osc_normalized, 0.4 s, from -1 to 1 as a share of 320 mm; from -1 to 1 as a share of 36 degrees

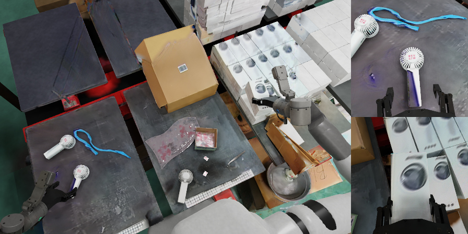R 417 -468 196, 62 -17 -77, -25 -97 1, 61. L 448 395 79, 48 -43 -76, -66 -75 0, 72. Camera 121 66 1043, 39 -18 -90, -42 -91 0

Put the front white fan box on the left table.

[-0.002, 0.001, 0.023, 0.000, 0.000, 0.000, -0.32, 0.000, 0.000, 0.000, 0.000, 0.000, 0.000, -1.00]
